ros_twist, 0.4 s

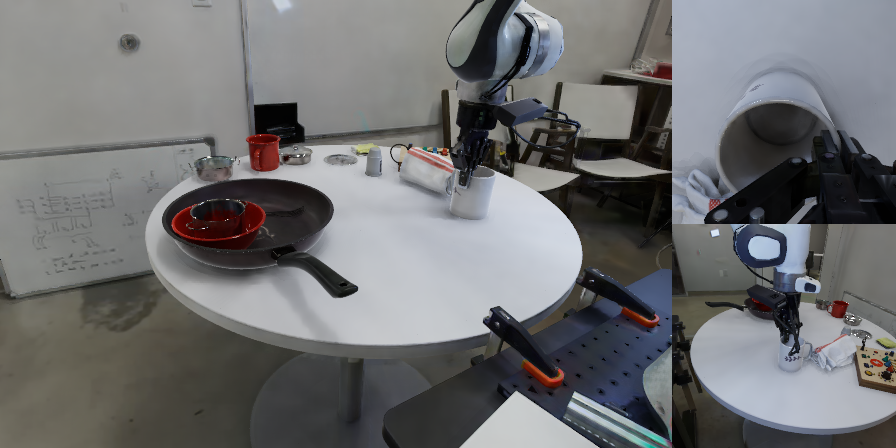R 520 -183 83, 0 0 -100, -20 98 0, 7. Camera -36 470 399, 76 -46 -46, -51 -86 2

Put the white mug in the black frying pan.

twist: {linear: {x: -0.033, y: 0.078, z: 0.162}, angular: {x: 0.00, y: 0.00, z: 0.00}}
gripper: {position: 0.000}
